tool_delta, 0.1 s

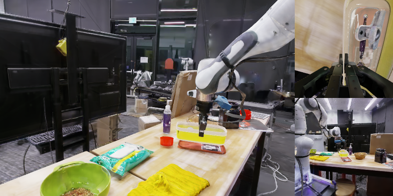R 264 312 817, 0 100 8, 23 -8 97, 3. Camera 420, 1 18 98, 100 -3 0

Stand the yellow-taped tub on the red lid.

R489540515500497503497
